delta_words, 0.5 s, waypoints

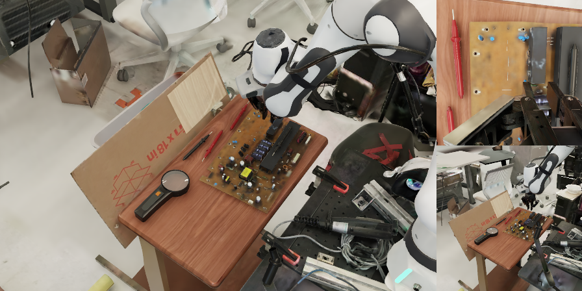R 153 1068 968, 9 98 17, 87 0 -49, 23. Camera 1165, 0 78 63, 100 0 0

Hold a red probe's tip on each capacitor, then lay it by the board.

R left 67 down 13 away 75 tipaway 14 ccw 2 tipright 8
